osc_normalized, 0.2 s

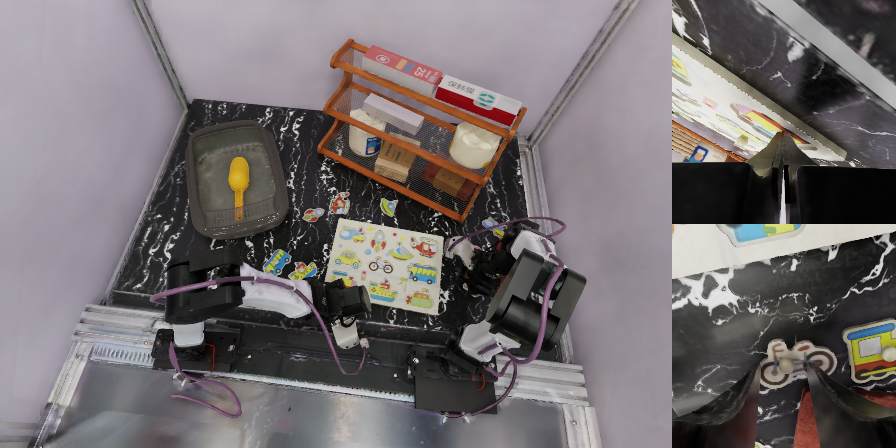R 205 -372 25, 9 38 -92, 96 -29 -2, 34. L 174 -28 15, 43 -25 -87, -36 83 -42, 0. Camera -165 -34 975, 48 3 -88, 6 -100 1

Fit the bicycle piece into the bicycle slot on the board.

[-0.001, 0.003, -0.001, 0.000, 0.000, 0.000, 0.18, 0.000, 0.000, 0.000, 0.000, 0.000, 0.000, 1.00]
